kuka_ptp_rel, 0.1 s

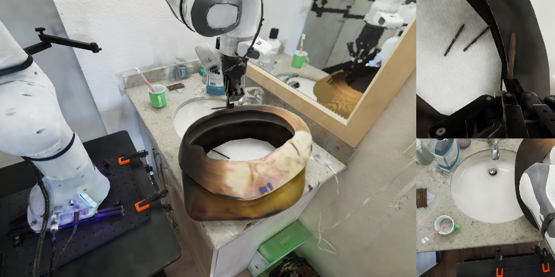R joints 1 -6 -9 -134 -2 129 11, 489 -68 189, 1 0 -100, 32 95 0, 5. Camera 128 -498 565, 40 60 -69, 85 -52 3

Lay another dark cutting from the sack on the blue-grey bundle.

PTP_REL {A1 0.74, A2 0.21, A3 0.79, A4 0.00, A5 0.18, A6 0.14, A7 0.83}
GRIP(0.0)
